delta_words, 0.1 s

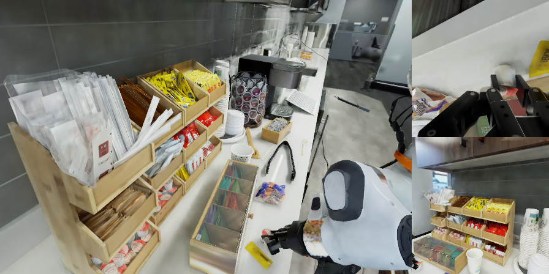R 198 529 420, -32 74 59, -86 2 -51, 26. Camera 559, 2 48 88, 100 -5 0

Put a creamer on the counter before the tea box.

R left 1 down 2 near 2 tipnear 1 tipleft 1 close 26
